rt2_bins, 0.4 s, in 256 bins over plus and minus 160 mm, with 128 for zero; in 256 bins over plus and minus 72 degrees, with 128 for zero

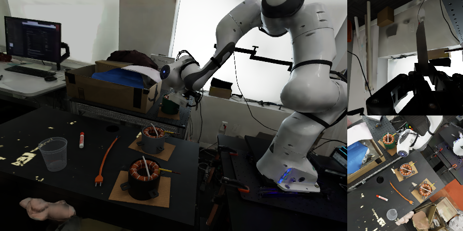R 348 -431 238, -54 -69 -48, 78 -62 0, 19. Camera 406 577 572, 6 -90 -44, -98 -14 16

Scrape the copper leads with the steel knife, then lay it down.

0 133 128 139 143 115 111 255
